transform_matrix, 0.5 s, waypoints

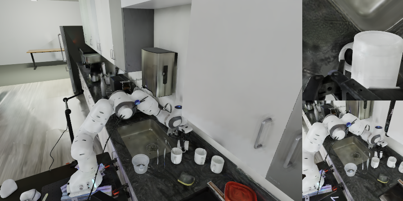R 704 -75 177, 14 -9 -99, 69 73 3, 81. Camera -8 -901 1054, 41 81 -42, 89 -46 0
matrix: -0.712 0.687 0.143 0.704 0.682 0.726 -0.093 -0.075 -0.167 0.032 -0.985 0.177; gripper: 0.081

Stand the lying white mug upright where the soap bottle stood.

matrix: -0.711 0.688 0.146 0.707 0.682 0.725 -0.095 -0.076 -0.171 0.032 -0.985 0.177; gripper: 0.029
